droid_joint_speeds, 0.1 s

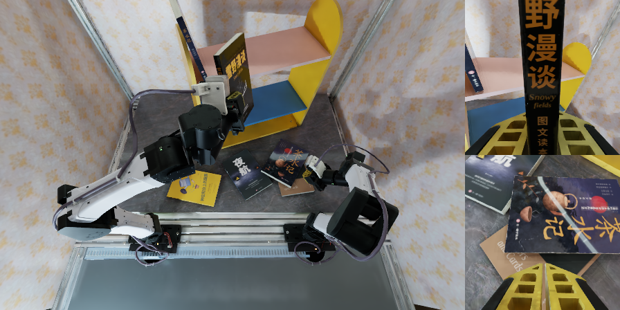R joints -33 73 37 -52 -43 -90, 217 -309 78, 39 56 -73, 84 -55 3, 0. L joints -64 81 97 -21 -48 -20, 258 -3 488, 94 -33 -6, -30 -91 29, 13. Camera -112 1 854, 48 0 -87, -1 -100 0

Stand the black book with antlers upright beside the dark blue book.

[0.00, -0.04, -0.02, 0.03, 0.00, 0.01, 1.00, 0.25, 0.12, 0.17, 0.29, 0.23, 0.53, 1.00]
